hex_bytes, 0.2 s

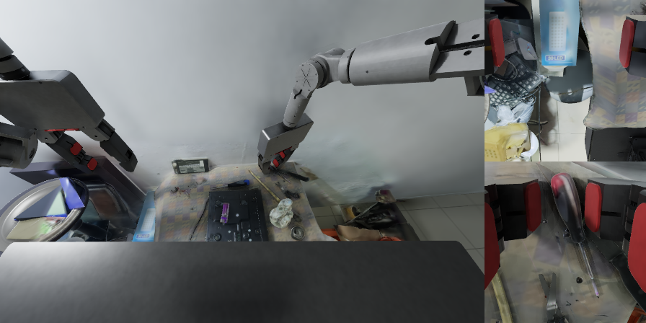R 141 620 445, -2 99 15, 89 -5 45, 49. L -424 439 316, 2 100 -1, 100 -2 1, 106. Base. Head 0 52. Camera 638, 1 79 61, 100 -1 0

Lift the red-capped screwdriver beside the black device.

8027EB8088028037F2931800800800800800800000800800800800800
